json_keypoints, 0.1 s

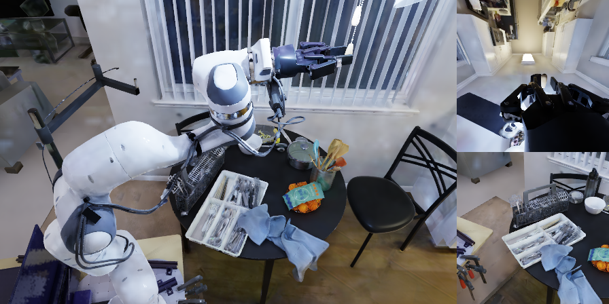R 131 -589 1082, -15 -98 13, 99 -15 0, 40. Camera -482 -216 1399, 72 -12 -68, -17 -99 0
{"arm": {"points": [149.6, -471.8, 1066.7, 101.8, -584.8, 1081.8, 161.2, -594.0, 1082.0]}}

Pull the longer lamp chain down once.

{"arm": {"points": [148.1, -485.2, 1069.6, 100.6, -598.4, 1085.3, 160.3, -607.3, 1085.6]}}
